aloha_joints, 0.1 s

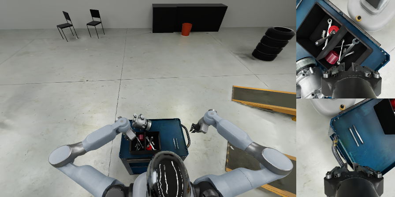R joints -108 -20 73 102 1 35 -60, 452 -327 165, 15 19 -97, 46 85 24, 17. L joints 137 29 -111 -117 -5 7 79, 401 183 163, 11 -12 -99, -65 75 -16, 22. Camera -44 59 1158, 68 -1 -74, -2 -100 -1
[2.398, 0.500, -1.931, -2.046, -0.081, 0.125, 1.375, 0.21, -1.892, -0.354, 1.269, 1.783, 0.025, 0.610, -1.053, 0.16]

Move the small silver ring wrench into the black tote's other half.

[2.386, 0.657, -1.871, -1.960, -0.105, 0.066, 1.356, 0.18, -1.891, -0.353, 1.269, 1.782, 0.026, 0.611, -1.053, 0.17]
